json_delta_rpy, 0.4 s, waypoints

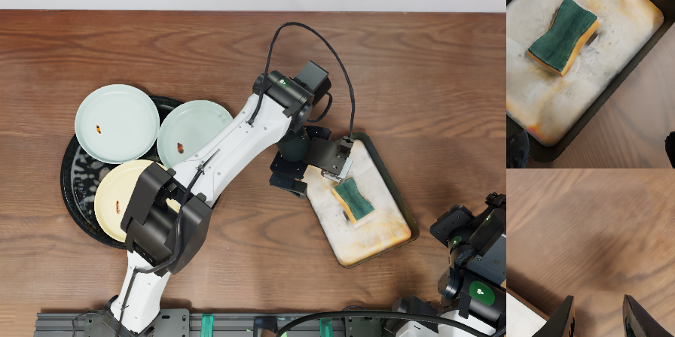R 203 -360 136, 64 -35 -68, -61 -77 -18, 31. L 280 -79 138, -27 -39 -88, -90 44 8, 87. Camera 31 39 906, 32 -1 -95, 0 -100 1

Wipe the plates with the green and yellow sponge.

{"right": {"position": {"x": 1.3, "y": -3.9, "z": 7.7}, "rotation": {"roll": -0.3, "pitch": -0.7, "yaw": -1.0}, "grip": 0.33}, "left": {"position": {"x": 2.4, "y": -79.8, "z": -41.3}, "rotation": {"roll": -8.4, "pitch": -1.1, "yaw": -18.4}, "grip": 0.94}}
